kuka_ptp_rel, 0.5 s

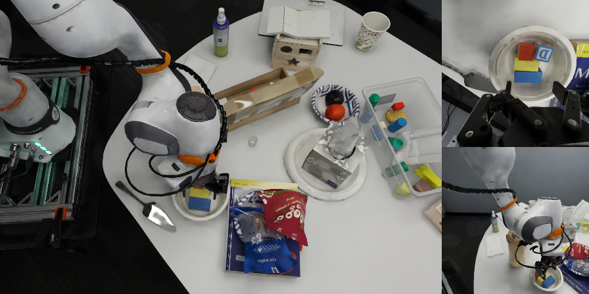R joints 4 16 -27 -142 -8 158 82, 429 -217 83, -4 -15 -99, 99 -14 -2, 74. Camera 468 -476 909, 3 43 -90, 100 -6 0

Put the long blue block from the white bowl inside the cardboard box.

PTP_REL {A1 -1.08, A2 3.09, A3 1.43, A4 3.40, A5 2.63, A6 -2.42, A7 -0.82}
GRIP(73.5)
